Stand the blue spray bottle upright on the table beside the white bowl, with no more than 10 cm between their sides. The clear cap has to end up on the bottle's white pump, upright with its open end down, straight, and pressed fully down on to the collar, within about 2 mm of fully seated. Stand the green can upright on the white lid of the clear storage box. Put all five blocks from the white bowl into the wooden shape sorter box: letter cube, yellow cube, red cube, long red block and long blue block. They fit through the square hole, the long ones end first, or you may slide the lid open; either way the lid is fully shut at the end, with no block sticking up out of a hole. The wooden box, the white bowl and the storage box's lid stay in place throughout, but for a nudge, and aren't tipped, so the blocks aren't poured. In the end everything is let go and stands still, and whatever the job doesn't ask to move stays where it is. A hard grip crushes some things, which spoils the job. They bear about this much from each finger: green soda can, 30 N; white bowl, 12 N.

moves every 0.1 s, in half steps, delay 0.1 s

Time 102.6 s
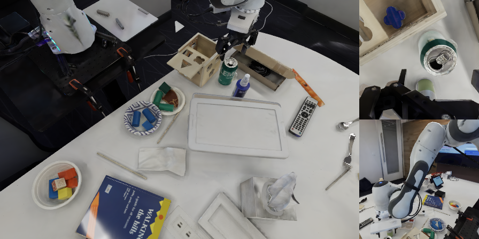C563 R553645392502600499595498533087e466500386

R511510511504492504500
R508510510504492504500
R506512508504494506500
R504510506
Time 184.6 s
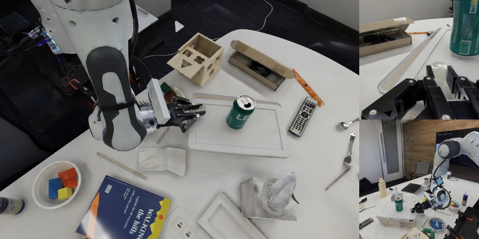C563 R523646334592522531531503405023e455515347

R502506498
R504502498496504498533
R504498496498504498533
R502496498498502500533
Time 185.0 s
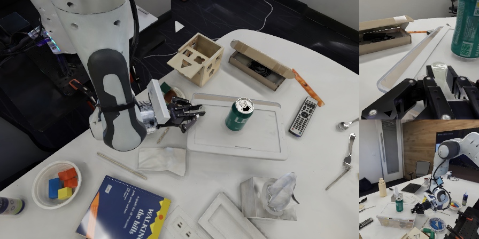C563 R523647335593522531531501405027e455516347

R500496498500502500525
R500496498500502500516
R500496498500502500508
R496476500
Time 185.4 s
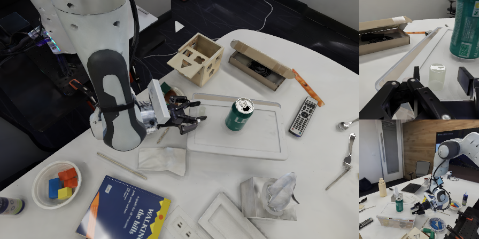C563 R523647334593521530530501405056e455516347

R492456500
R490434500
R486420501
R486430505495496512500
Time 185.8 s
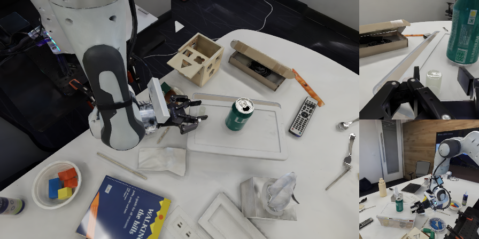C563 R524644333594521529530500404056e454514347

R486446507493492524500
R485464513488488533500
R489476517486484541500
R491482520484484543500
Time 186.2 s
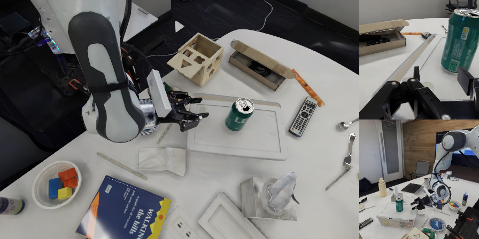C563 R523637331592526528530496405056e451505351

R489486519482484545500
R487486517482486545500
R485488515482486545500
R485488511482486545500
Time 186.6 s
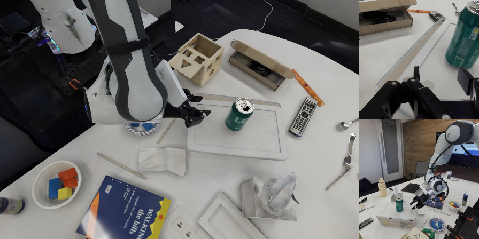C563 R524636332583547530538493408056e451497360

R486488509480486545500
R488488507480488543500
R490488506480488543500
R492488504480488543500
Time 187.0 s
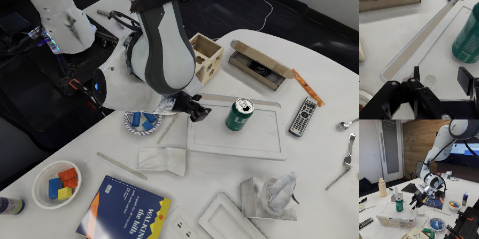C563 R523636334567568529547492412056e452491370

R494488500478488543500
R496488498478490541490
R498488496476490541490
R498490496476490541492
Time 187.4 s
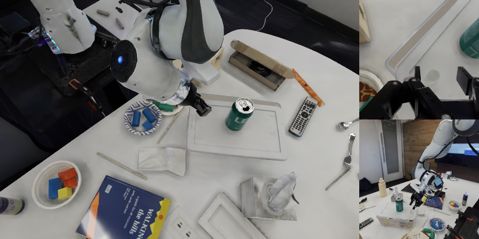C563 R522636335550583526554493416050e452489377

R500490494476490541500
R502488494476490541500
R502490492474492539500
R502492490474492539500
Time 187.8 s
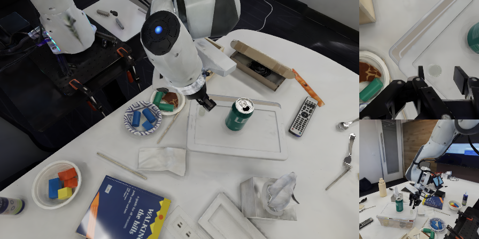C563 R521636335531593519561496421046e455488384

R503496488472492539500
R503498486472490541500
R505502484472490541500e537526560
R505512486478494531500e536530544
